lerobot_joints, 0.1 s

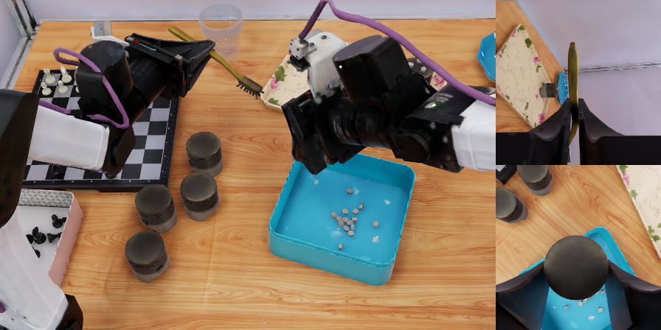R joints 46 82 56 -11 3 2, 287 -20 154, 60 54 -59, 67 -74 1, 56. L joints -11 93 38 53 12 -80, 432 145 196, 92 -40 -5, -2 -16 99, 7. Camera -245 9 765, 62 8 -78, 6 -100 -5
{"right_j1.pos": 46.2, "right_j2.pos": 81.7, "right_j3.pos": 56.3, "right_j4.pos": -11.1, "right_j5.pos": 3.2, "right_j6.pos": 2.1, "right_grip.pos": 65, "left_j1.pos": -11.4, "left_j2.pos": 92.9, "left_j3.pos": 37.5, "left_j4.pos": 53.0, "left_j5.pos": 11.8, "left_j6.pos": -80.4, "left_grip.pos": 8}

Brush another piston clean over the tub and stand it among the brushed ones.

{"right_j1.pos": 56.2, "right_j2.pos": 89.9, "right_j3.pos": 61.9, "right_j4.pos": -11.6, "right_j5.pos": 2.9, "right_j6.pos": 2.2, "right_grip.pos": 46, "left_j1.pos": -0.4, "left_j2.pos": 90.9, "left_j3.pos": 39.8, "left_j4.pos": 52.6, "left_j5.pos": 11.6, "left_j6.pos": -81.1, "left_grip.pos": 0}
